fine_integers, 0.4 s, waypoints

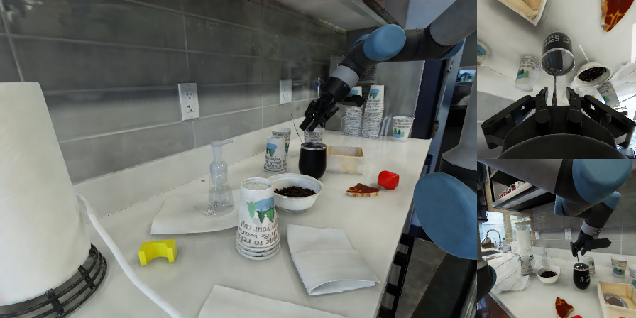R 517 -71 178, 29 55 -78, -88 48 0, 40. Camera 74 542 316, 76 -57 -31, -61 -79 -4
51690,-7107,17820,-12948,21733,4548,4027

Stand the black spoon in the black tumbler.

49662,-11037,23392,-12928,21720,4575,4011
